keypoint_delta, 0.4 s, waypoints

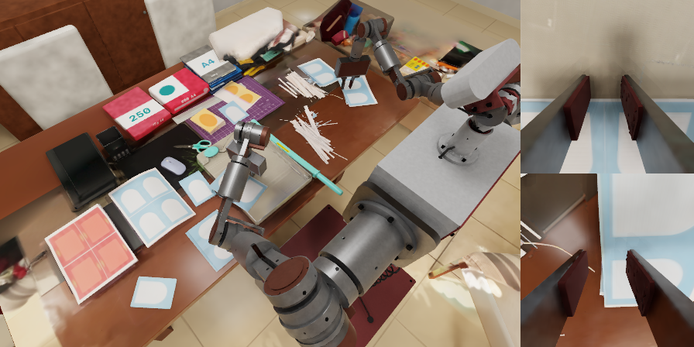R 449 989 1169, 2 100 -1, 99 -2 14, 33. L -37 988 641, 8 99 12, 82 0 -57, 26. Camera 1043, 0 84 54, 100 -1 0

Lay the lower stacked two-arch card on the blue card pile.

R500500500495500499504499501 L497489499504501495496502499
